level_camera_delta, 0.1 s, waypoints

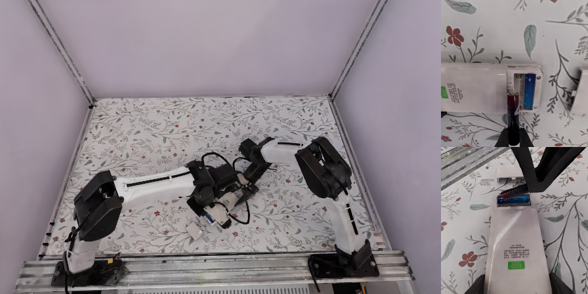R 47 869 352, -62 56 -55, -66 -1 75, 54. L -40 833 306, 5 100 5, -73 7 -68, 9. Camera 889, 1 83 55, 100 -1 0

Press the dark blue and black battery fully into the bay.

R500500500500500501460 L497508499500502504491
